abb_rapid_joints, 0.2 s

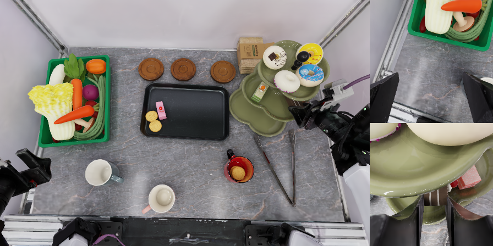R joints -21 83 52 0 -38 -21, 406 -354 177, 85 35 -39, 38 -92 0, 30. L joints 40 42 52 -49 15 13, 195 420 222, 73 28 -62, 35 -94 0, 92. Camera 150 2 766, 31 0 -95, 2 -100 0
T_ROB_R: MoveAbsJ [-21.2,82.9,52.4,0.0,-38.5,-20.7], vmax, fine, tool0;
T_ROB_R: g_MoveTo 29.5;
T_ROB_L: MoveAbsJ [40.4,42.4,51.6,-49.2,15.2,12.6], vmax, fine, tool0;
T_ROB_L: g_MoveTo 92.2;

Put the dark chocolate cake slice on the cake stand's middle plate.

T_ROB_R: MoveAbsJ [-21.2,82.9,52.1,0.3,-38.3,-20.6], vmax, fine, tool0;
T_ROB_R: g_MoveTo 18.5;
